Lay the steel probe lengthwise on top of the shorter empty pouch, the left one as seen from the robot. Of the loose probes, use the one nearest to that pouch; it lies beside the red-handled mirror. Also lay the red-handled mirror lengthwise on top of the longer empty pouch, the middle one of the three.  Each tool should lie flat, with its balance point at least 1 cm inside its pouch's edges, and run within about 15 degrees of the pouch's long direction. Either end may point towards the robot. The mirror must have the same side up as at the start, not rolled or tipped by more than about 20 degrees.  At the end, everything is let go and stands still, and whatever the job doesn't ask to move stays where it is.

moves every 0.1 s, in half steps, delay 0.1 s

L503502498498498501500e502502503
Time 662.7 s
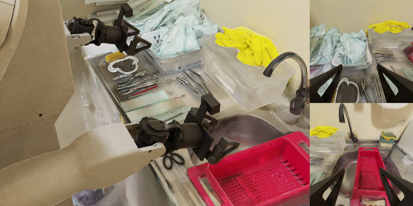C541 R543665415584535541544499410089e397657353 L491668526585536539541502409089e349657455

L509508488492496502500e503504512
L520518475487494505500e507506524
L531526461482492508500e513510534
L530536455481490515500e517512546
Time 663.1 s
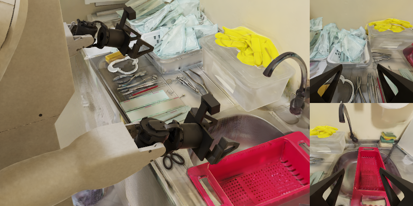C541 R543665415584535541544499410089e397657353 L494672521581543541547495412089e350657458

L525544444481494520500e518512552
L516550435483496526500e517512553
L506552434487498530500e517510553
L499546438492502530500e517508550
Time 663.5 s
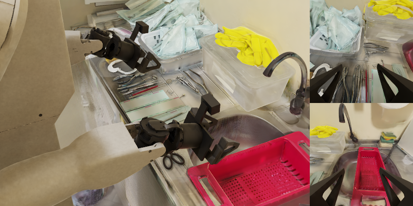C541 R543665415584535541544499410089e397657353 L497682507569562538553493415089e354660466

L493538451497504527500e514506545
L489530465500506523500e509504536
L493518481501504513500e507502524
L497506495e503500512
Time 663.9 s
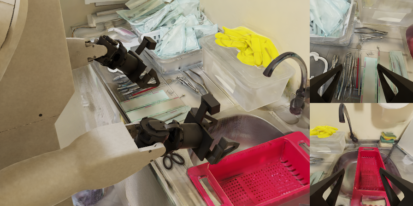C541 R543665415584535541544499410089e397657353 L496689499559573534551499414089e356661472

hold
hold
hold
hold
hold
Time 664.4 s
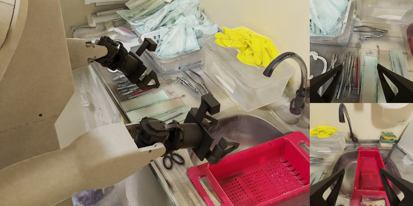C541 R543665415584535541544499410089e397657353 L496689499559573535551499414089e356661473

hold
hold
hold
L494508497500502500460
L487518494500502500460
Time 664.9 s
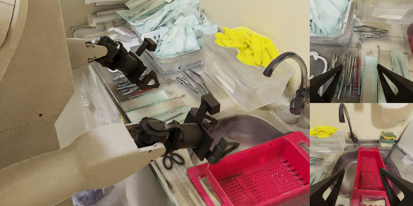C541 R543665415584535541544499410089e397657353 L496689499559573535551500414082e356661473

L484524493500502500460
L482528489499502503460
L486520492499502503471
L490514494500502500489
